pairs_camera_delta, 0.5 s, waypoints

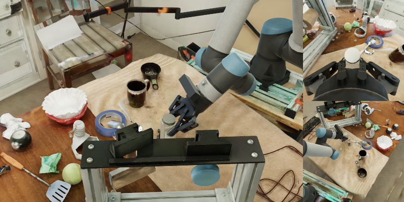R 58 81 1136, -68 66 32, -29 -64 72, 38. Camera 910, 0 -75 -67

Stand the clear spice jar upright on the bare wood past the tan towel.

position x=-127 y=+60 z=-65 rotation rx=+0.2 ry=-9.3 rz=-8.6 grip=-38
